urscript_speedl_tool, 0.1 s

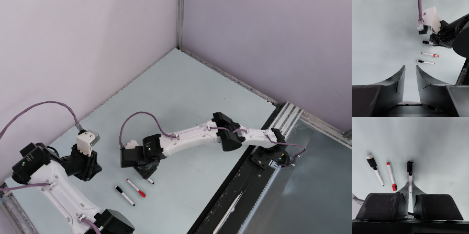R -128 814 193, -32 95 1, 63 21 74, 8. L -289 678 195, 37 78 51, 87 -11 -48, 29. Camera 834, 0 86 51, 100 0 0

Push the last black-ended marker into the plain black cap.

speedl(in_tool([-0.004, 0.004, -0.004, 0.00, 0.00, 0.00]), a=5) # right
rq_move(190) # right
speedl(in_tool([0.000, 0.000, 0.000, 0.00, 0.00, 0.00]), a=5) # left
rq_move(172) # left
